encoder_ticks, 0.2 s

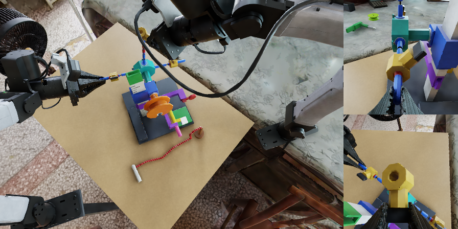R joints 57 89 94 -45 10 17, 262 -47 308, 55 52 -65, 61 -78 -12, 21. L joints -22 91 49 7 60 32, 287 120 175, 3 -96 -28, -100 -3 0, 8. Camera -83 15 709, 36 -10 -93, -32 -95 -2
2696,3064,3112,1533,2161,2244,21,1792,3084,2601,2128,2736,2415,8

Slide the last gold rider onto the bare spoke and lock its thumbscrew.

2696,3061,3102,1541,2162,2244,9,1792,3084,2601,2128,2736,2415,5
